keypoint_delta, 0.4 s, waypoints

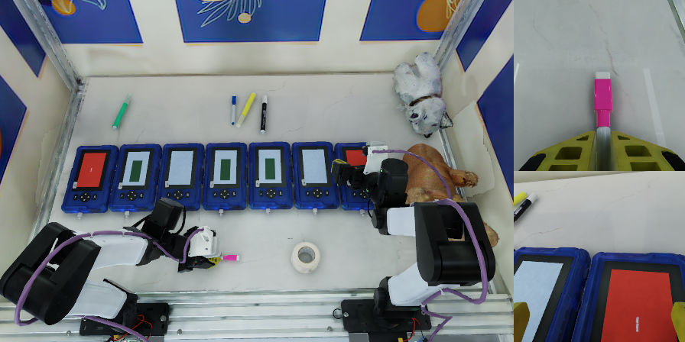R 259 890 544, -23 41 88, 97 15 19, 93. L -106 958 303, 77 63 -1, -2 0 -100, 8. Camera 970, -1 87 50, 100 1 0

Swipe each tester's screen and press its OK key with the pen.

R500500500 L464440505491510507487514490
